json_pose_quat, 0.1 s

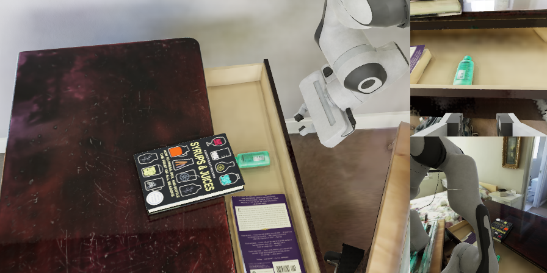R 362 -248 -30, 58 39 -71, 52 -85 -3, 30. Camera 292 556 978, 22 -54 -81, -93 -38 0
{"arm": {"position": [0.362, -0.248, -0.030], "rotation": [0.119, -0.892, -0.246, -0.360], "gripper": 0.030}}

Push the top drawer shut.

{"arm": {"position": [0.366, -0.241, -0.062], "rotation": [0.113, -0.868, -0.229, -0.425], "gripper": 0.032}}
